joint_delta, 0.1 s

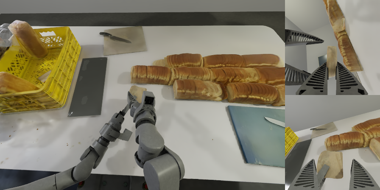R joints -62 -11 7 -136 48 -64 -25, 566 -203 160, 83 14 -54, 0 -97 -25, 114. L joints 36 10 70 -68 77 38 24, 565 -165 122, 86 -50 10, 25 24 -94, 24. Camera 235 -243 715, 52 5 -86, 4 -100 -3

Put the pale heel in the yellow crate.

R498492501500513507486502 L535610499364513511470498
